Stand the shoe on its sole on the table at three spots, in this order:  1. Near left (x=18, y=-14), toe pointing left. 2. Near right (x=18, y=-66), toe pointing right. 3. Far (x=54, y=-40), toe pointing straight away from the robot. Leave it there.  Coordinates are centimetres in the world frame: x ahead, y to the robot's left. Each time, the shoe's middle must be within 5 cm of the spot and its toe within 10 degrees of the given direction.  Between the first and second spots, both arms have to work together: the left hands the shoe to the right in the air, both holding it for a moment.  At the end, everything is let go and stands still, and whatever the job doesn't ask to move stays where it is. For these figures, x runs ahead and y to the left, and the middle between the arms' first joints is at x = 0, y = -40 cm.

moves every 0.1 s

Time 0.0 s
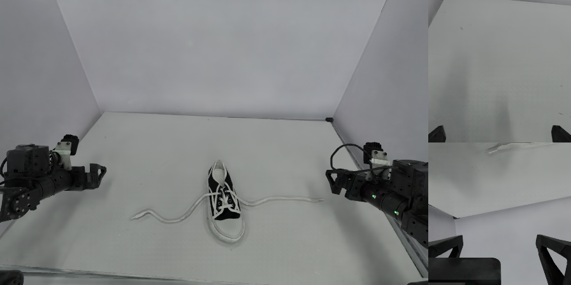C541 R597618346489547588402480499093 L411627357510556582600494492094

L510497496499499500500
L520495493497499499500
L532491488496498498500
L535484487496495498500
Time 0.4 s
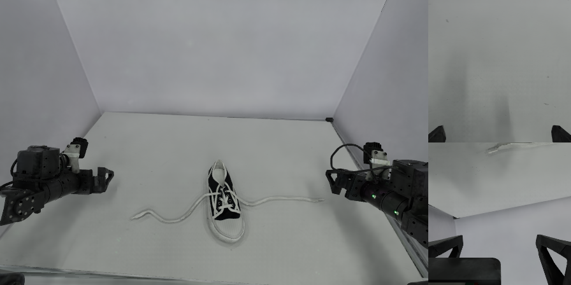C541 R597618346489547588402480499093 L419628353514560579599493488094

L533480488496492498500
L532476490495490498500
L530478490495489497500
L529479489494488498500
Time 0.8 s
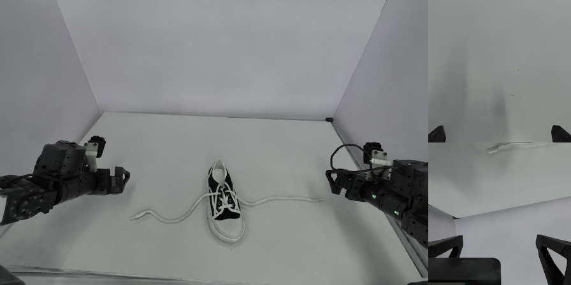C541 R597618346489547588402480499093 L434623348515564575599491488094

L518484492496488498500
L519486492495488499500
L521488491495488499500
L529487489494489499500
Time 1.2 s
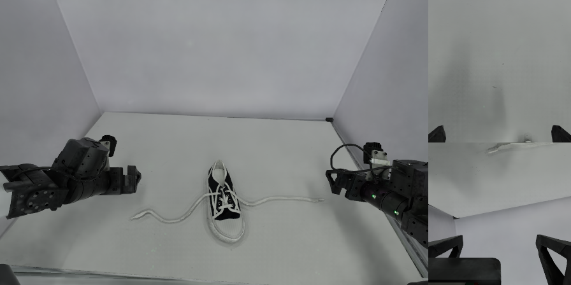C541 R597618346489547588402480499093 L444621344513569572599489493094

L524486491496491499500
L522487492496490499500
L523490491496489500500
L531489489495490500500
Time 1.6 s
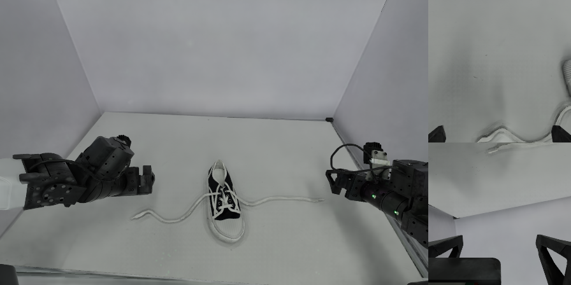C541 R597618346489547588402480499093 L454619340511573567599488497094

L526490491497491499500
L524491492497490499500
L524493491497490499500
L532493490496491500500
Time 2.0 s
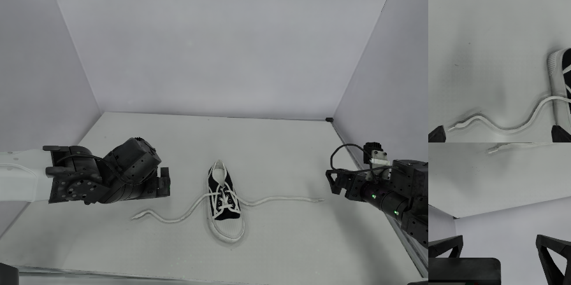C541 R597618346489547588402480499093 L466618336510577563599486501094

L527493491497492500500
L525494491497491500500
L525496491497491500500
L532498489496492500500
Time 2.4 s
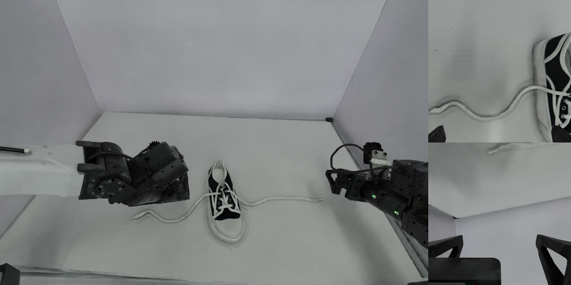C541 R597618346489547588402480499093 L477618332509580559599485505094

L526498491498493500500
L526500491497493500500
L527501490497493500500
L535502489496493500500
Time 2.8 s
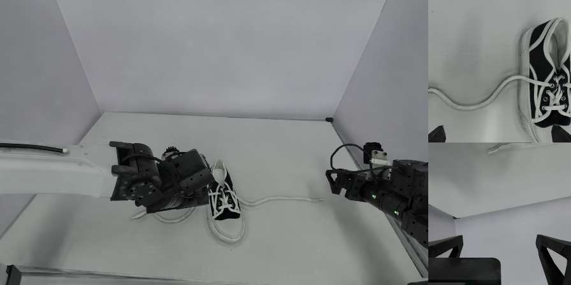C541 R597618346489547588402480499093 L487620328508583555598485509094

L528502489496494500500
L527504488496494500500
L527505487495494500500
L535506486494494500500
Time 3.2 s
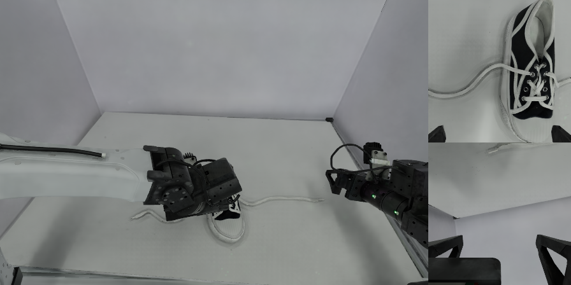C541 R597618346489547588402480499093 L498622325507585553598484513094

L529507487494495500500
L526507486494496500500
L521506487494495501500
L523503488495496500500
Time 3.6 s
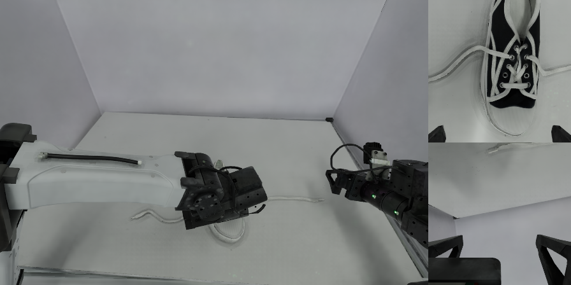C541 R597618346489547588402480499093 L509625321507587548597483516094

L521504488496496501500
L515505488496497502500
L507502492497497502500
L505500495497497502500
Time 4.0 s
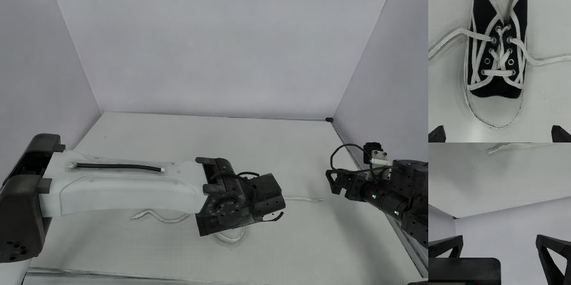C541 R597618346489547588402480499093 L515627318507589545597483518094

L503499496498497502500
L506499496498498501500
L506501495
L505502494498498502500
